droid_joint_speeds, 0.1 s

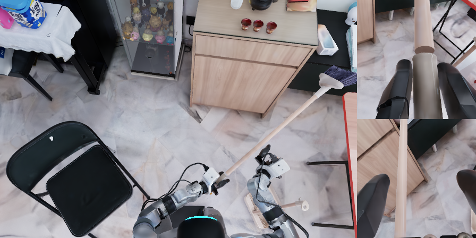R joints -8 -61 16 -22 86 -13 -68, 314 -327 895, 71 -57 -41, -70 -65 -30, 68. L joints -31 8 -57 15 -44 16 3, 247 -149 779, 39 -83 -41, -76 -54 36, 22. Camera 75 39 1869, 37 1 -93, 0 -100 -1

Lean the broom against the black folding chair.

[0.09, -0.06, -0.07, 0.00, 0.06, -0.01, 0.07, 0.00, 0.00, 0.00, 0.00, 0.00, 0.00, 0.00, 0.00, 1.00]
